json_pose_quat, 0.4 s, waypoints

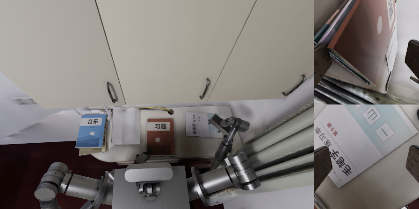R 369 -461 156, 29 -4 -96, -68 -71 -18, 78. L 224 15 63, 69 -55 -47, 36 -30 88, 77. Camera -97 -20 1296, 51 -3 -86, -5 -100 1
{"right": {"position": [0.369, -0.461, 0.156], "rotation": [0.040, -0.913, 0.380, -0.144], "gripper": 0.078}, "left": {"position": [0.224, 0.015, 0.063], "rotation": [0.463, 0.775, 0.368, 0.222], "gripper": 0.077}}

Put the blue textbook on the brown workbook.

{"right": {"position": [0.370, -0.462, 0.158], "rotation": [0.040, -0.913, 0.381, -0.144]}, "left": {"position": [0.200, 0.038, 0.083], "gripper": 0.078}}
